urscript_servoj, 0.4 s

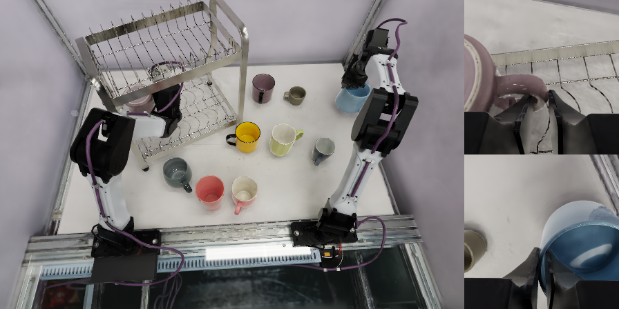R joints -19 124 111 -43 -1 13, 506 -468 128, 54 -17 -82, -49 -86 -15, 7. L joints -23 114 62 32 -41 -10, 510 214 108, 90 34 -26, 33 -94 -7, 15. Camera -155 -4 857, 47 -3 -88, -6 -100 0
servoj([-0.3263, 2.1689, 1.9368, -0.7486, -0.0195, 0.2351]) # right
rq_move(237) # right
servoj([-0.3932, 1.9980, 1.0756, 0.5543, -0.7165, -0.1810]) # left
rq_move(212) # left

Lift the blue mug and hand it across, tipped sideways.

servoj([-0.3253, 2.1771, 1.9403, -0.7573, -0.0192, 0.2366]) # right
rq_move(255) # right
servoj([-0.3927, 2.0354, 1.0617, 0.6095, -0.7170, -0.1798]) # left
rq_move(255) # left
